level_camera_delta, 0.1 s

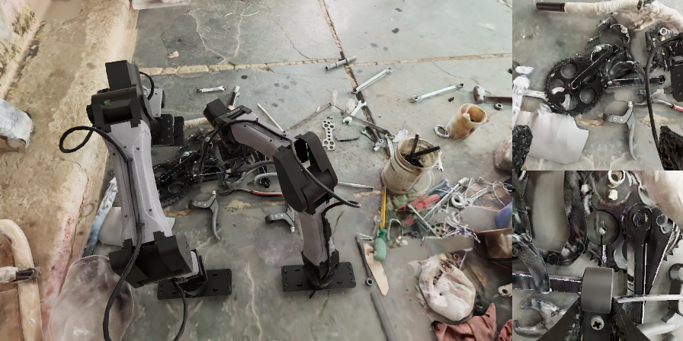R -49 780 548, 5 94 33, 95 -15 28, 21. L -229 567 446, -5 88 47, 100 1 8, 94. Camera 880, 0 85 53, 100 -1 0

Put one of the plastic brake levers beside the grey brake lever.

R499494502502500502479 L500500500
